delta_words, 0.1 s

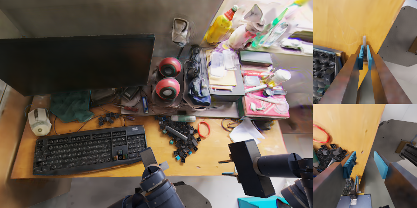R 334 634 -15, -19 98 -4, 21 0 -98, 36. L 81 725 -19, 13 99 6, 40 0 -92, 7. Camera 735, 11 93 34, 99 -12 0

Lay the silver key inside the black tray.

R right 0 open 1 L right 28 up 6 near 5 cw 8 close 7
